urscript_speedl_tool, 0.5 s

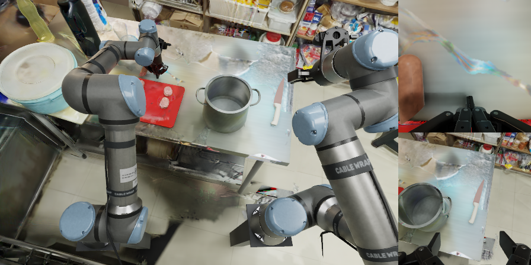R 340 594 497, 0 88 48, 100 -1 2, 88. L -210 1008 868, 0 100 0, 97 0 -24, 0. Camera 1022, 1 89 46, 100 -1 0

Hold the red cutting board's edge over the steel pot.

speedl(in_tool([0.000, 0.000, 0.000, 0.00, 0.00, 0.00]), a=5) # right
rq_move(0) # right
speedl(in_tool([-0.017, 0.001, -0.005, 0.00, 0.00, 0.00]), a=5) # left
rq_move(255) # left
